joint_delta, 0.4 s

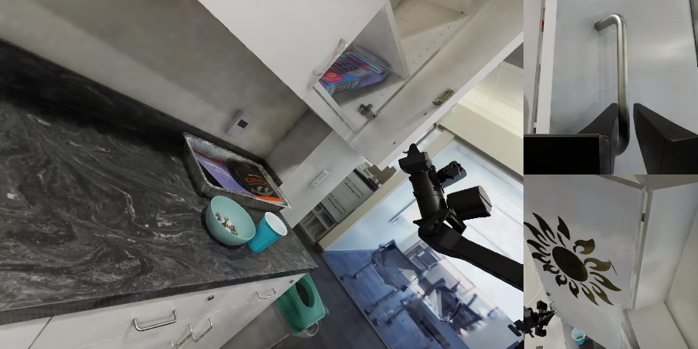R joints -29 81 65 49 -21 13, 400 -155 553, 86 -8 51, -9 -100 -1, 12. Camera 118 584 440, 61 -73 -29, -44 -63 64

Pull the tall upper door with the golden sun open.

R462486485506492510500
